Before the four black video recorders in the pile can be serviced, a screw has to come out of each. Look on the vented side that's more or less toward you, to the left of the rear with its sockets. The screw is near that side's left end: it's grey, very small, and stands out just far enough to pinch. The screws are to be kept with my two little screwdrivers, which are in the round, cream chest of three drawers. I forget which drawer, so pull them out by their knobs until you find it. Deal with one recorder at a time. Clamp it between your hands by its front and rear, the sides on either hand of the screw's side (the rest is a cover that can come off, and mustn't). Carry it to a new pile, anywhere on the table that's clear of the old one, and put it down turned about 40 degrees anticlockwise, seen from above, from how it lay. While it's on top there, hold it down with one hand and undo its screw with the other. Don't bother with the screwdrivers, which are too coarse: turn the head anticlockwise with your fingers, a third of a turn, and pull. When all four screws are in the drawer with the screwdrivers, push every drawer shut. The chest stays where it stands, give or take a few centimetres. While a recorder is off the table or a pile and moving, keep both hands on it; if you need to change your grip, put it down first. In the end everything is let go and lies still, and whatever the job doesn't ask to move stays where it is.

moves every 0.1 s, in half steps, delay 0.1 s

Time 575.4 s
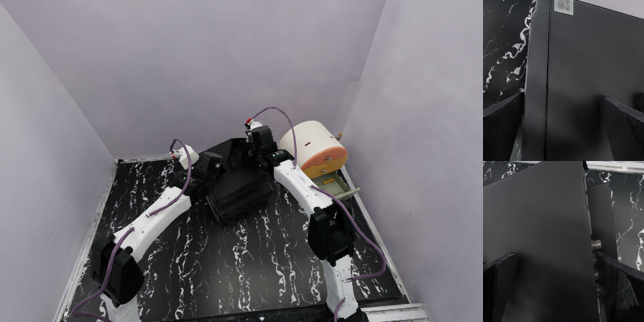C549 R493665398448551569585535539086 L465667380475555580578463550087

R494518472497472510500 L550478527517500491500
R490522471497474512500 L548480527519500491500
R486522467497474512500 L542482525519500491500
R482524465495474510500 L536482525519500489500
R479532458489474507500 L533484522517500491500
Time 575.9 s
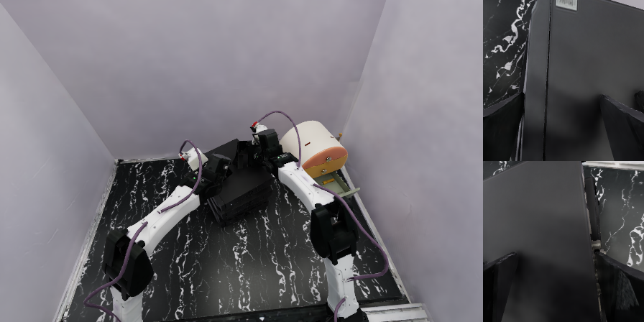C549 R496670400446549568584536540086 L468671381474555579579464550087

R481548451484476505500 L531496518513502491500
R489564449478480501500 L525508514509502493500
R498578448472482498500 L519520511504502496500
R523570461472490500500 L492524497502498496500
R544566473472496502500 L469528486
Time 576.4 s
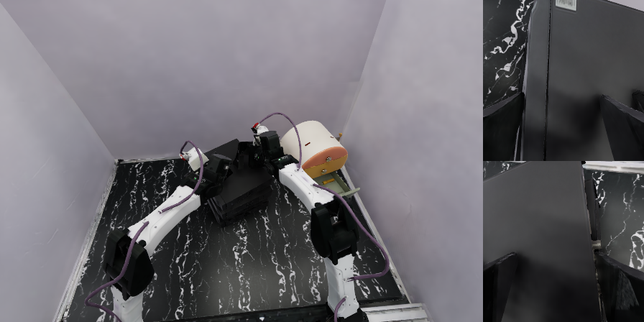C549 R496671400444547568583537542086 L468671382474554580578463550087

R544564473472496502500 L469528484
R557562482472504502500 L451534477494496500500
R571560491472510500500 L440538472488494505500
R578560497474514498500 L430540467483494507500
R584560502474516496500 L424542465481492511500
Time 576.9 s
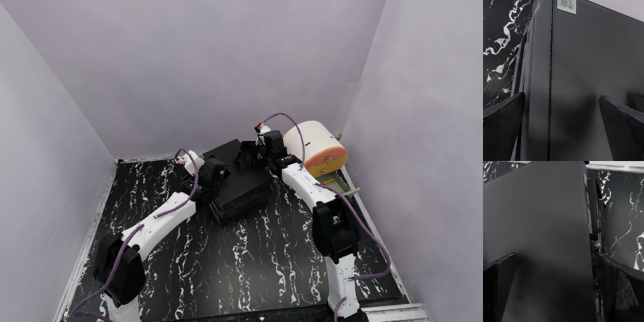C549 R497670400439544565578545543085 L467670381480550585575452546085

R582560502476518492500 L428544465479492517500
R580562501479518489500 L430544467479490521500
R578564501481518487500 L430544467478490523500
R578564501481518485500 L430544467476490522500
R566546500485512489500 L440530470481492519500
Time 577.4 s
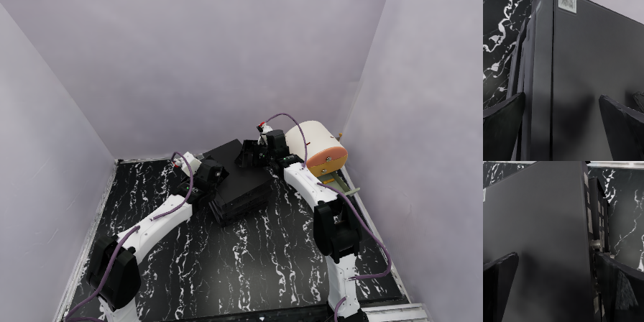C549 R497669400437544565577548542085 L467670380482549585574450545085

R552528500488506493500 L448516474485494513500
R546528497488506493500 L450516475485494515500
R548530499489508491500 L450514475485494515500
R550530501489510489500 L450516475487492517500
R550532501489510489500 L447514476487492517500
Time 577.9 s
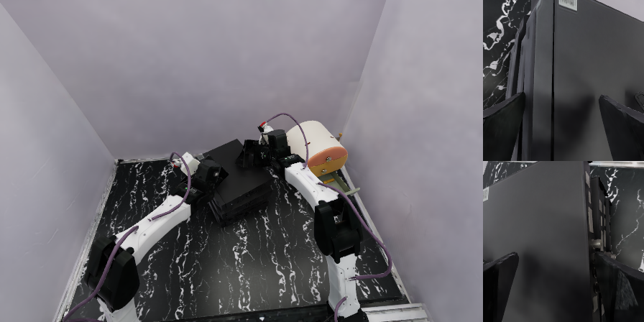C549 R497669400436543563576549543085 L467671380484550585574449544085

R550530501489510489500 L447514476487492517500
R550532501489510489500 L447516476487492519500
R546530501489510489500 L449516477487492519500
R540532501491510489500 L455522479485492519500
R536532504493510489500 L463530481485494519500
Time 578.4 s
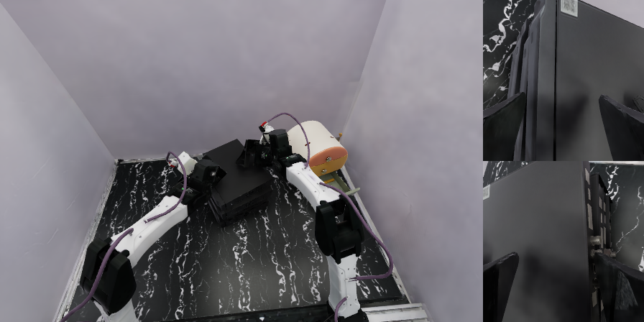C549 R499668399436545562576550542085 L464668379483550585574449544085

R526532506495508490500 L473532482485494515500
R518526507497506492500 L485526487489496511500
R508516507500504494500 L491520491491498507500
R504512506 L496514496496500504500
R502510506 L502510500
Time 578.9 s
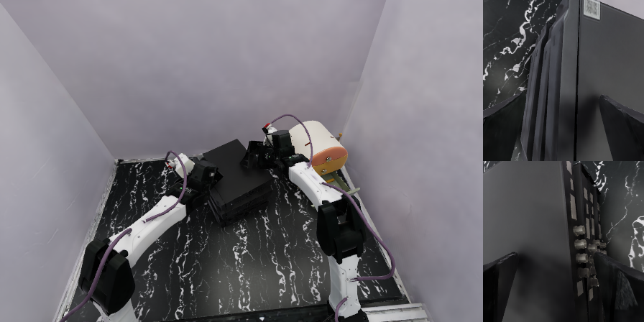C549 R503672399440549563579548538085 L460672377477553581576457549085

R500508504 L504506502
R498504504 L504502502
R498504504 L504502502
R498504504 L504502502
R498504504 L504502502
R498504504 L504502502
R498504502 L504502502
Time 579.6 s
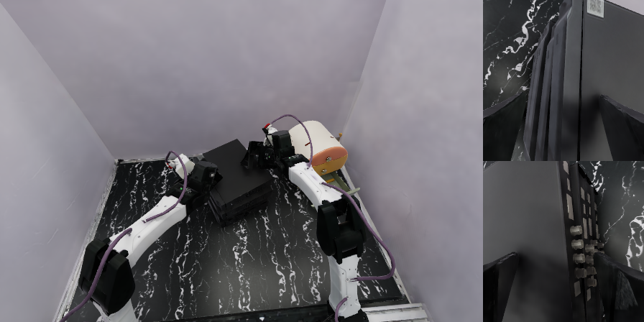C549 R503672399440549564579547538085 L460672377477554581576457549085

R498504502 L504502502
R498504502 L504502502
R498504502 L504502502
R498506502 L504502502
R498484500 L504466502500502498493
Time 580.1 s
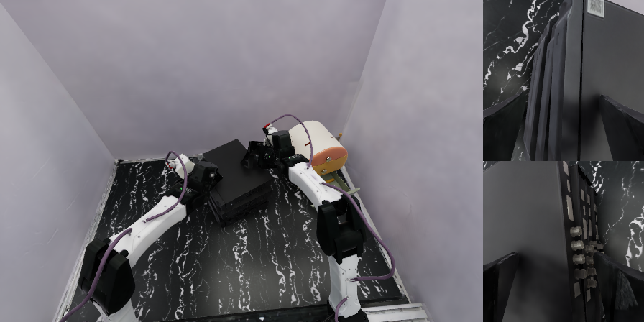C549 R503672399440548564579547539085 L460672377477554581576457549084

R498460500 L502430500498506500493
R506434496 L508416501494514500482
R514410495 L514414501490522499487
R523404480 L520456497482532503475
R533410462 L526492496474542506484
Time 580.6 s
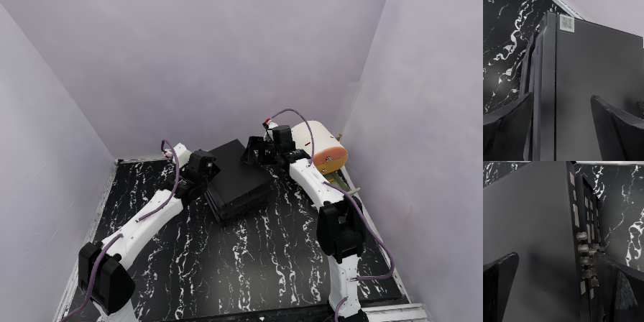C549 R504663400440547565579547539085 L462657379484552584578454543062

R529418434494500504500 L534518496469548508473
R518404411495500510500 L540524497469552508484
R508404418501498512500 L532516494476542504489
R496422408499498520485 L533508492480540503484
R484450405494500526485 L530502494482540503484
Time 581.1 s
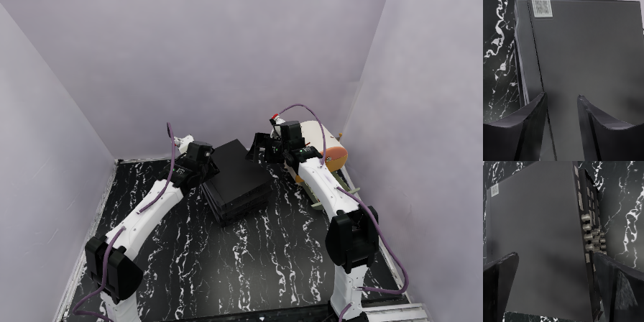C549 R508654389440547565579549537076 L469661380502564577588463528027

R480476406488500525489 L530498496484538501488
R470476408492502532484 L526502496484534501487
R456464411498502536485 L523506492484530501488
R447464402499502540489 L521506491486528501492
R455454429502500534500 L515502491490522501500
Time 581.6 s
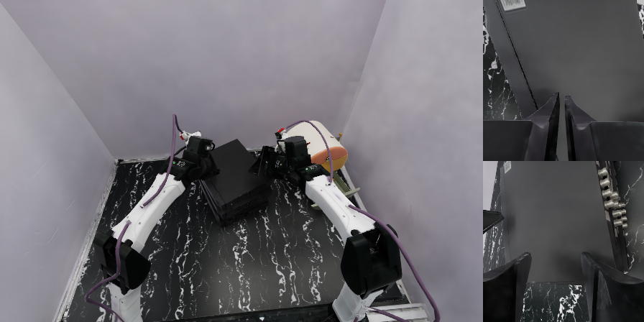C549 R506659372436546562573562529056 L473662381514569571592465516006

R458450435504502536485 L511504491490518501500
R460454433501504538485 L509502493492516499500
R458468413497506540489 L510502495494516500500
R463462431498504534500 L506500494494512498500
R462460437500506534485 L504502494496510498500
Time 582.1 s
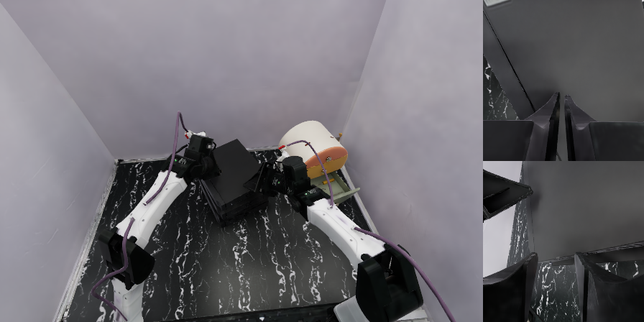C549 R500659359431538561563573525041 L474664381517572568594467512006

R466466442502508536485 L502504494496506498500
R468482436498508532490 L502506496496506498500
R462498435498506532500 L500512496
R463498451500506530500 L500518496
R474496470502506524500 L500516496
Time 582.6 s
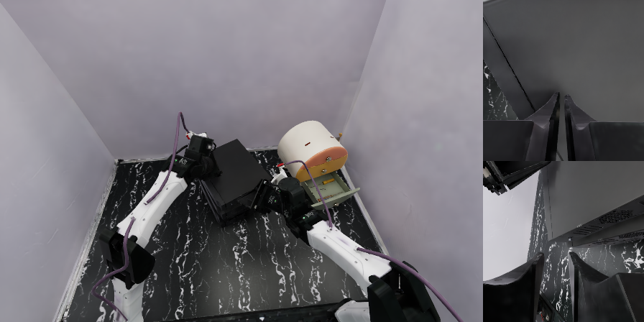C549 R495663348427530562553582522027 L474667380518573566594468511006

R479500485503506520500 L502506498
R482496499507506517500 L502502498500504498500
R480506501507504515500 L500506494
R480512499503502510500 L501508492
R482514501501502508500 L499508490
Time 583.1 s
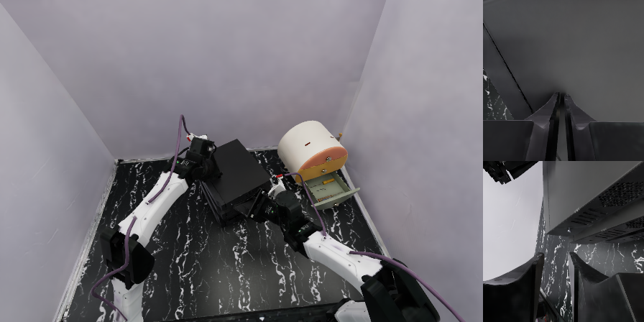C549 R492668346427525563548585521027 L475668381518572567594467510006

R484506501502502506500 L499508488
R484504503502502506500 L497508488494504502500
R484506501 L497508488494504502500
R486510499 L497508488494504502500
R486512499 L499508488494504502500
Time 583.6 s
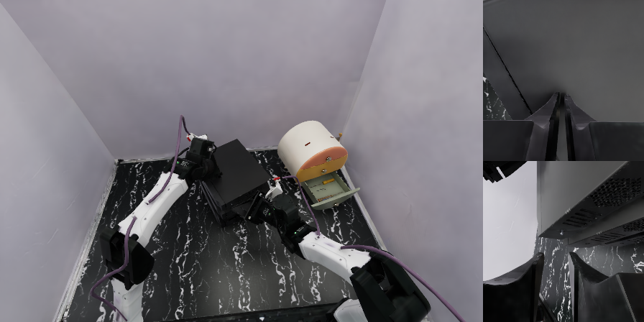C549 R491671347427524564548585522027 L475668381519572567594466510006

R486510499 L497508488494502502500
R488504497 L497508488494502502500
R490500495 L497508488
R492496495 L497508488
R492494495 L499508488
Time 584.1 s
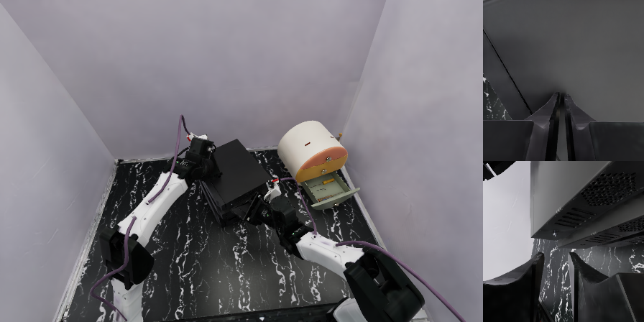C549 R490672347427524564547585522027 L475668381519572567594466509006

R492496495 L499508490
R492498495 L499508490
R494498496 L499506492
R496500498 L499506492
L498506494
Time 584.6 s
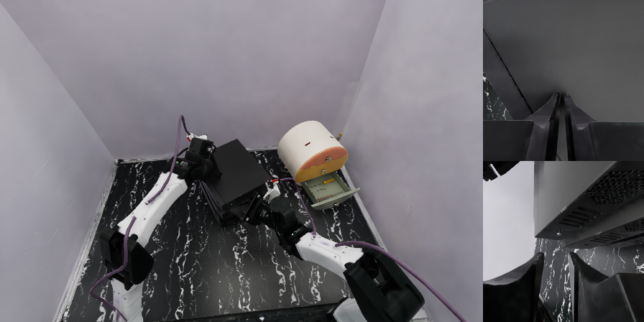C549 R489672347427523564546586522027 L475668381519572567594466509006

L500504496
L500504496
L500504498
L500504498
L500504498
L500504498
L500504498
L500504498
L500504498
L500504498
hold
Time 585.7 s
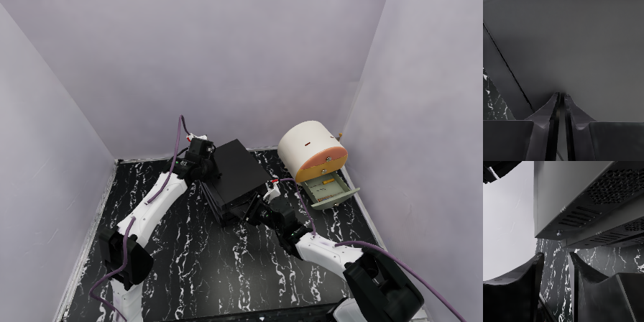C549 R489672347427523564546586521027 L474668380519573566594467509006

hold
R499504510 L498512496496500502500
R499506518498502500500 L496520494494500504500
R499506520 L496522494492500503500
R498496524 L496522494492500503500
R498482528 L496522494492500503500
R496474528506504502500 L498522496494500502500
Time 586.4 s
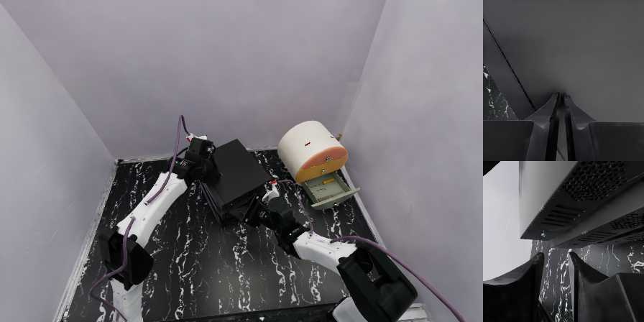C549 R488678348428528563548586518027 L474668380519573565594467510006

R494466530508504505500 L500522498
R494460532508504505500 L500522498
R492460532508502505500 L500522498
R492462532508502505500 L500520498
R494468526506502504500 L500520498
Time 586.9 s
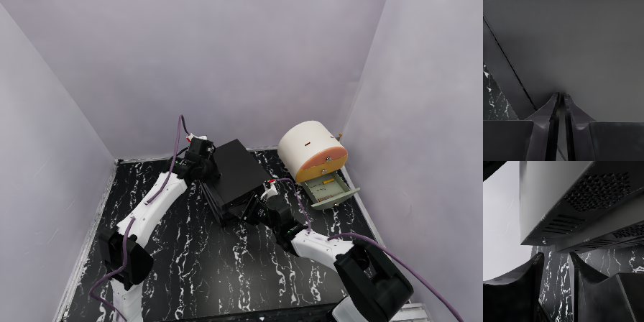C549 R487676349427526564547586519027 L474668380519573565594467510006

R499472522506502504500 L500520498
R499472520506502504500 L500520498
R499470518506502504500 L500520498
R501470518506502504500 L500520498
R501468520506502504500 L500520498
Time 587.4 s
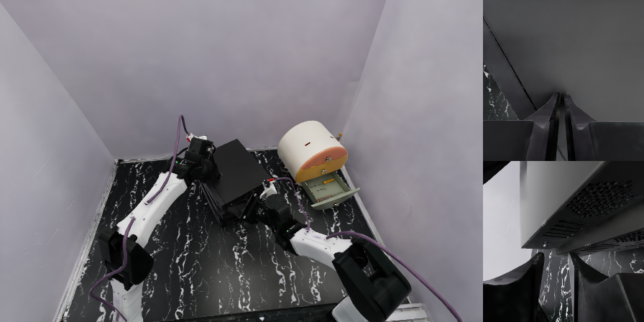C549 R487675350427526564547586519027 L474668380519573565594467510006

R501472518506502504500 L500520498
R501480512 L500520498
R502494504 L500520498
L500520498
L500520498
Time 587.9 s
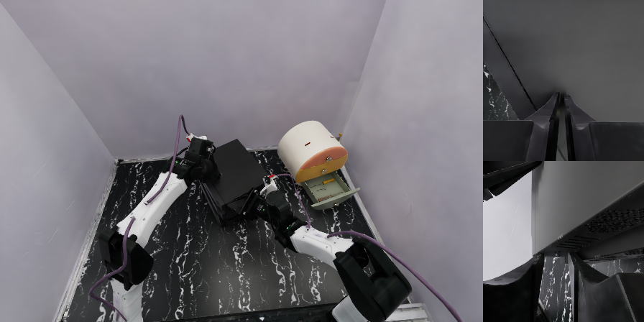C549 R487672352428523565546586521027 L474668380519573565594467510006

L500520498
L500520498
R500500500500500500473 L500520498
R502500500500500500473 L500520498
R502500500500500500483 L500520498
L500520498
L502520498
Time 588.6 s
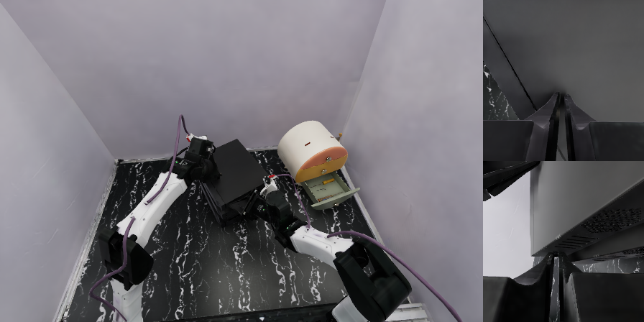C549 R487673352428524565547586520004 L474668380519573565594467510006

L500520498
L500520498
L500520498
L500520498
L500520498
L500520498
L500520498
L500520498
L500520498
L500520498
L500520498
L500520498
L500520498
L500520498
R498498500507500492496 L500520498
R498498500511500483496 L500520498
R498496500520500469496 L500520498
R498496498527500458496 L500520498
R498496498532502448496 L500520498
R500496500534504442496 L500520498
R500496500536504440496 L500520498
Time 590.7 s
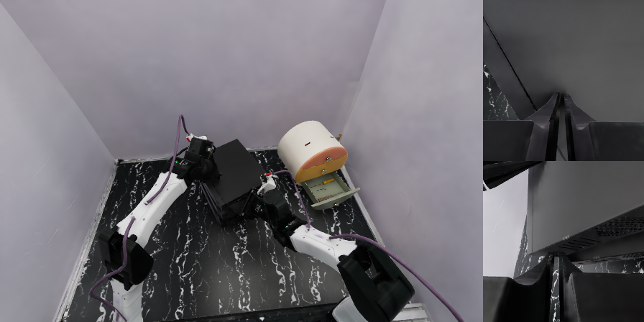C549 R486673352431528567560574531004 L474668380519574565594467510006

R502498500536504440496 L500520498
R502498500536504440496 L500520498
R500498500536502440496 L502520498
R502496500536502440496 L500520498
R502496500536502440496 L500520498
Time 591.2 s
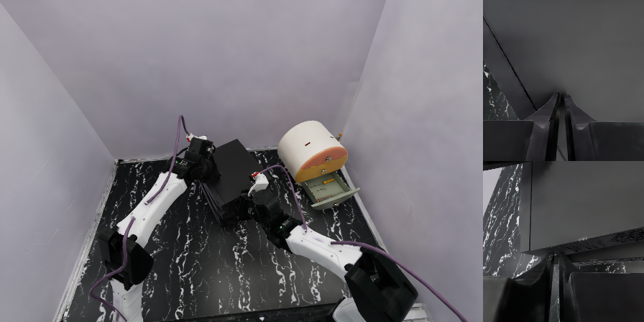C549 R485673351441534573578545543004 L474668380519574565594467510006

R502498500536504440496 L500520498
R502496500536504438496 L502520498
R502498500536504438496 L502520498
R502498500536502438496 L502520498
R502498500534502440496 L500520498
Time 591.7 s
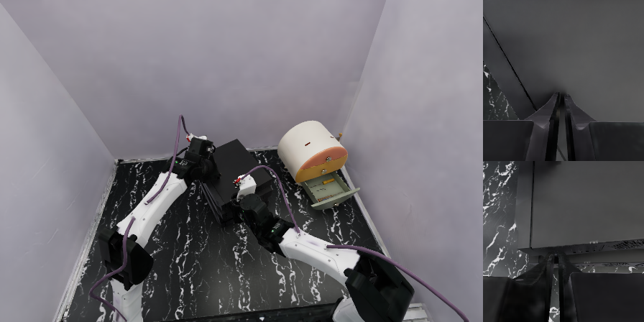C549 R485674351452535580587506549004 L474668380519574565594467510006

R502498500534502440496 L500520498
R500498500534504438496 L500520498
R500498500536504438496 L500520498
R500498500536504438496 L500520498
R500498502536504440496 L500520498
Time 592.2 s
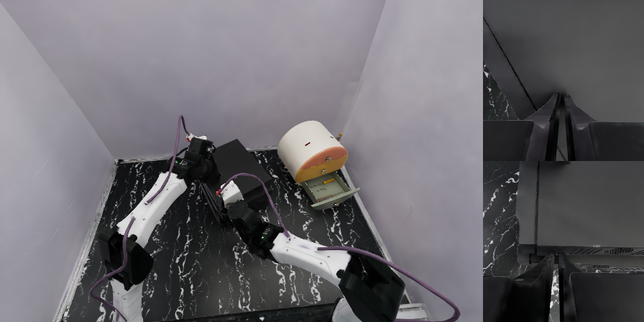C549 R484675350462533586584473548004 L474668380519574565594467510006

R500498502536504440496 L502520498
R500498502536504440496 L502520498
R500498502536502440496 L500520498
R500498504536502442496 L500520498
R496498502536502442496 L500520498
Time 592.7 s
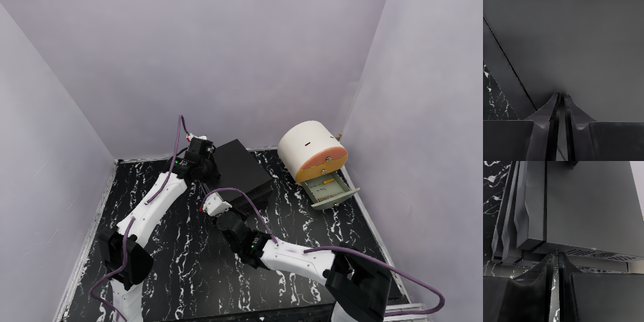C549 R484676350471526592569439539004 L474668380519574565594467510006

R496498502536500444496 L502520498
R496498500536500446496 L502520498
R498498500536500446496 L500520498
R498498498527500460496 L500520498
R498496496518500475496 L500520498
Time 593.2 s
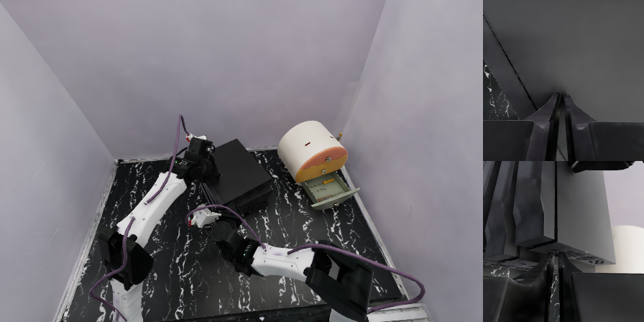C549 R484677350478516596545414525004 L474668380519573565594467510006

R503496492511500487496 L502520496
R505498488507500492496 L502520496
R507498484504500494496 L500520496
R509498479504500496496 L500520498
R512496477 L500520498
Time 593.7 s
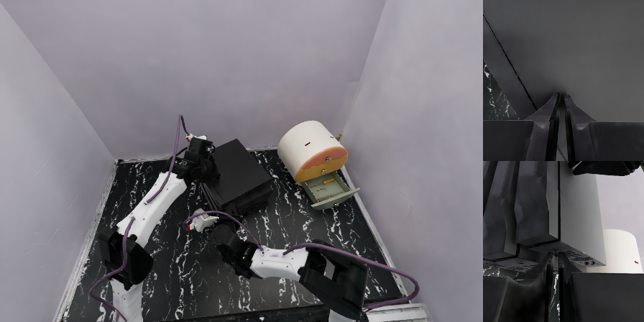C549 R484677350476514596543413523004 L474668380519573565594467510006

R514496475502502494496 L500520498
R516486477502504494496 L500520498
R518478477501504492496 L500520498
R516464477501504492496 L500520498
R515448479502504494496 L500520498
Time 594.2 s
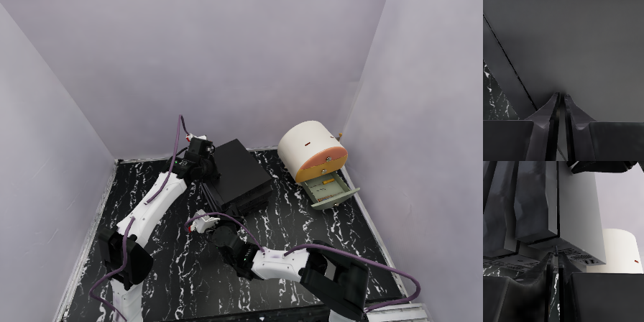C549 R486674349477512597544413522004 L474668380519573565594467510006

R511458481500502494496 L500520498
R505480482499502490496 L502520496
R499500484497500486496 L502520496
R499508486495500484496 L502520498
R497508486495500486496 L500520498
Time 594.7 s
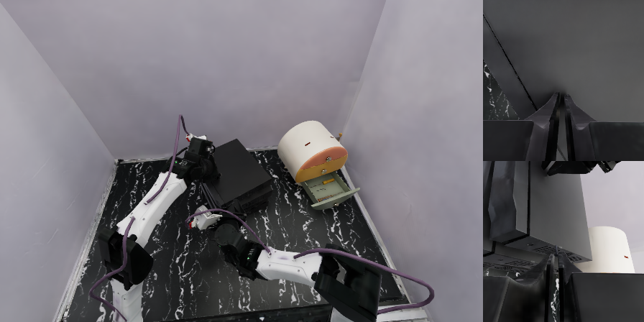C549 R487669349478510597546413520004 L474668380519573565594467510006

R497508486495500486496 L500520498
R495504486497498490496 L500520498
R497504488499498492496 L500520498
R500502494 L500520498
L500520498
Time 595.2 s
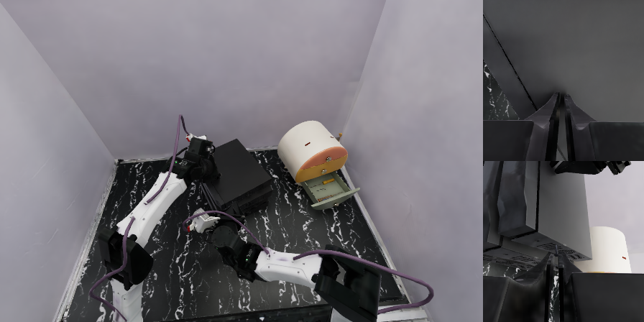C549 R487670347478513597540411521004 L474668380519573565594467510006

R504498500 L500520498
L500520498
L502520498
L502520498
L502520498
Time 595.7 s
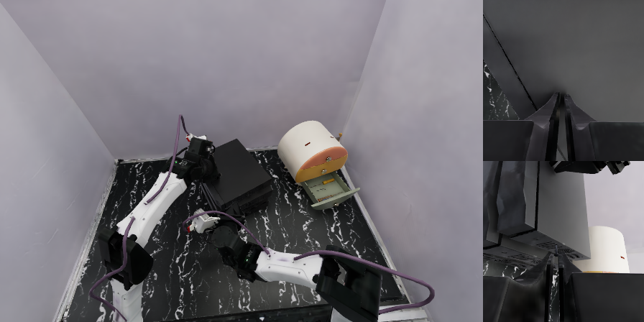C549 R487670347478513597540411521004 L474668380519574565594467510006

L500520498
L500520498
R527506510492498497496 L498504496
R557510520484496495496 L496488494
R580516528477494490496 L495472490498500502500
R570524525477496490496 L496470496
R565540520473492488496 L498454500506500498506
R561558516467488484496 L498438506510500495506
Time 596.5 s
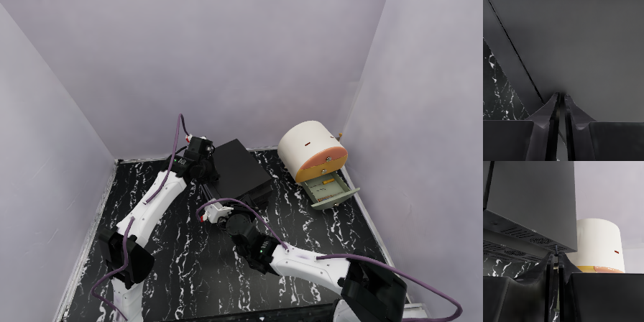C549 R499666352479519596539412527004 L472669375516579559595471513009

R573566519463486481496 L501420512517500493505
R563554516469490486496 L505422520521500491500
R563550514469488488496 L508422531525500490500
R559554512467486488496 L513418541531500488500
R571558517463484485496 L515418547535500486500
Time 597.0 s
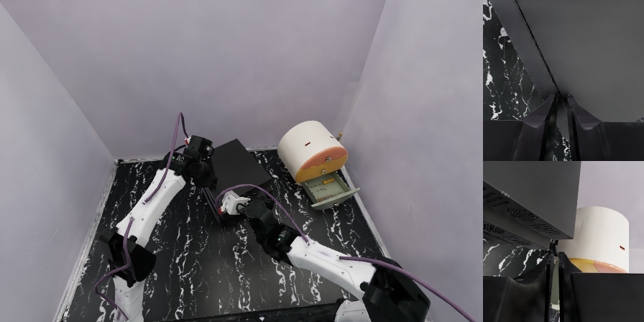C549 R513668357477534591534415540004 L470669371514585552596475514012

R561552512469488486496 L517418549537500484500
R557550510467486486496 L517418549537500484500
R555548510467482486496 L517418549537500484500
R567542517465482486496 L517420549535500484500
R555526516473486490496 L515426545533498486500
